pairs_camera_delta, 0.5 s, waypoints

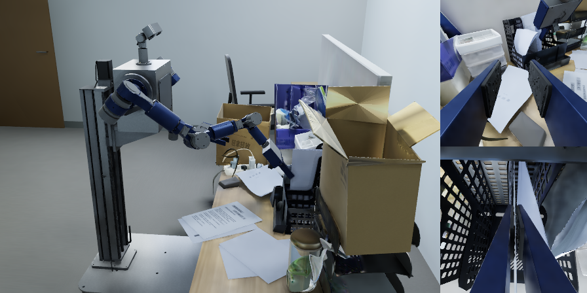R 309 126 1832, 64 75 16, 10 -29 95, 2. L 25 -27 2110, 89 30 -35, -45 45 -77, 31. Camera 940, 0 -94 -34

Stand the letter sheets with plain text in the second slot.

R: position x=+1 y=+5 z=+3 rotation rx=+0.1 ry=-0.1 rz=+0.2 grip=+13 | L: position x=-1 y=+1 z=-2 rotation rx=+0.2 ry=+0.0 rz=-0.3 grip=-1
